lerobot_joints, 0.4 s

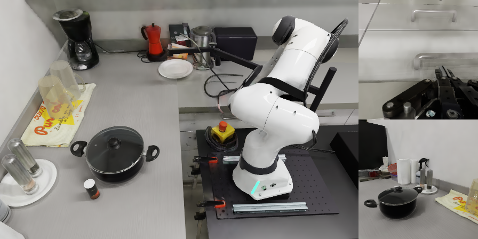R joints -128 57 19 -133 -9 210 -21, -100 -518 -48, 10 -45 -89, 99 5 9, 0. Camera 299 528 929, -3 -72 -70, -100 4 0
{"j1.pos": -128.0, "j2.pos": 56.6, "j3.pos": 18.5, "j4.pos": -132.8, "j5.pos": -8.5, "j6.pos": 209.8, "j7.pos": -21.4, "grip.pos": 0}

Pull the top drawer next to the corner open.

{"j1.pos": -126.7, "j2.pos": 58.5, "j3.pos": 18.4, "j4.pos": -129.2, "j5.pos": -8.0, "j6.pos": 208.3, "j7.pos": -21.3, "grip.pos": 0}
